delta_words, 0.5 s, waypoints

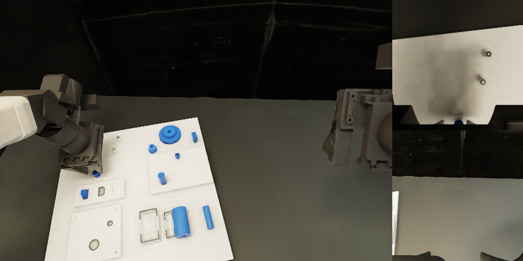R 238 322 196, 3 68 73, 100 0 -4, 73. L -271 505 257, -2 97 24, 100 1 7, 33. Camera 539, -3 80 60, 100 3 0

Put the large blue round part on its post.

R right 0 tipaway 0 L right 32 up 56 away 19 tipaway 5 cw 2 close 1
